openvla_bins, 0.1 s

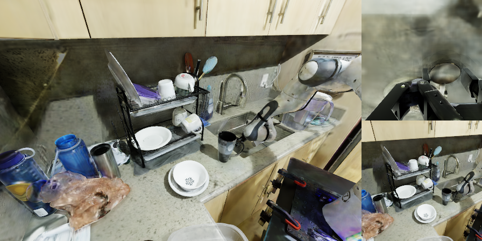R 449 180 1074, -18 64 75, -86 27 -44, 45. Camera 725, -1 -86 -51

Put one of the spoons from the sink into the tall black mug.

128 127 128 128 128 127 17
